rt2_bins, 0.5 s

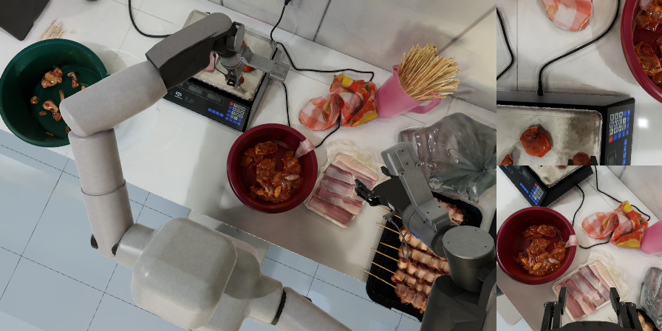R 343 -273 408, 39 35 -85, 73 -68 6, 55. L 529 126 169, 7 -7 -99, -100 -5 -7, 21. Camera 190 -41 1078, 11 4 -99, 38 -93 0

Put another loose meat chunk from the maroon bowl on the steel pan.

0 128 128 128 128 128 128 54 152 157 121 124 129 190 190
